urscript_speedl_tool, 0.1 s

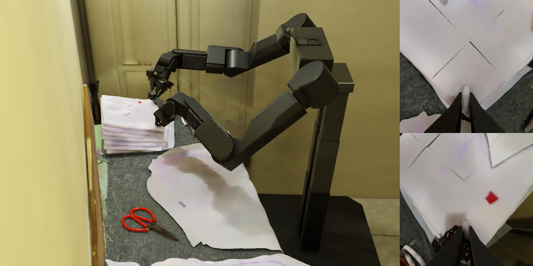R -197 1142 1853, -36 76 -55, -82 3 58, 9. L -164 1139 1656, -47 81 35, 58 -1 81, 10. Base. Camera 1251, 0 58 81, 100 0 0

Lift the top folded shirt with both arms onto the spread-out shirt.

speedl(in_tool([0.138, 0.017, -0.155, 0.02, 0.00, 0.08]), a=5) # right
rq_move(255) # right
speedl(in_tool([0.134, -0.003, -0.160, 0.00, 0.00, 0.00]), a=5) # left
rq_move(255) # left
set_base([0.000, 0.000, 0.00])
